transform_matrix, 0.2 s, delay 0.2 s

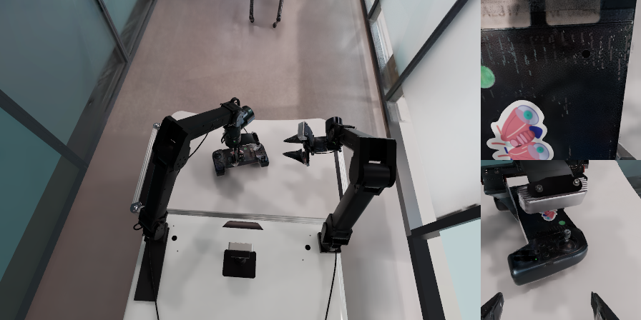R 326 -152 94, 6 93 -37, 99 -11 -11, 59. L 309 51 34, -13 -3 -99, -96 -25 14, 80. Camera -174 5 920, 47 2 -88, 6 -100 1
right matrix: 0.147 0.987 0.062 0.326 0.357 -0.111 0.928 -0.152 0.923 -0.114 -0.369 0.094; gripper: 0.059
left matrix: 0.254 -0.958 -0.134 0.309 -0.967 -0.253 -0.028 0.051 -0.007 0.137 -0.991 0.034; gripper: 0.080

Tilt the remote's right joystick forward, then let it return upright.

right matrix: 0.234 0.941 0.246 0.303 0.297 -0.310 0.903 -0.190 0.926 -0.138 -0.352 0.126; gripper: 0.088
left matrix: 0.854 -0.517 -0.049 0.323 -0.519 -0.847 -0.113 0.031 0.017 0.122 -0.992 0.053; gripper: 0.039
